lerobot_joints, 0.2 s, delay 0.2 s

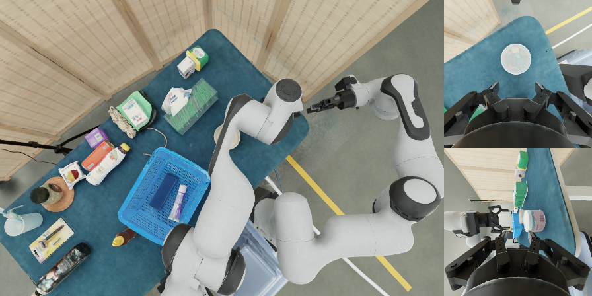R joints 56 -79 -118 -87 -2 77 -75, 255 -657 128, 39 91 -14, -6 -12 -99, 50. L joints -61 59 -7 -48 5 107 3, 335 -467 149, -2 -1 -100, -91 40 2, 85. Camera 288 -201 1016, 8 -6 -99, -62 -79 0
{"right_j1.pos": 56.3, "right_j2.pos": -78.6, "right_j3.pos": -118.3, "right_j4.pos": -87.2, "right_j5.pos": -2.2, "right_j6.pos": 76.8, "right_j7.pos": -75.1, "right_grip.pos": 59, "left_j1.pos": -61.2, "left_j2.pos": 59.0, "left_j3.pos": -7.0, "left_j4.pos": -48.1, "left_j5.pos": 4.7, "left_j6.pos": 107.0, "left_j7.pos": 2.6, "left_grip.pos": 100}

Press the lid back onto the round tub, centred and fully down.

{"right_j1.pos": 56.3, "right_j2.pos": -78.6, "right_j3.pos": -118.1, "right_j4.pos": -87.2, "right_j5.pos": -2.2, "right_j6.pos": 76.8, "right_j7.pos": -75.1, "right_grip.pos": 59, "left_j1.pos": -62.3, "left_j2.pos": 61.8, "left_j3.pos": -6.1, "left_j4.pos": -43.8, "left_j5.pos": 5.7, "left_j6.pos": 105.1, "left_j7.pos": 2.1, "left_grip.pos": 100}
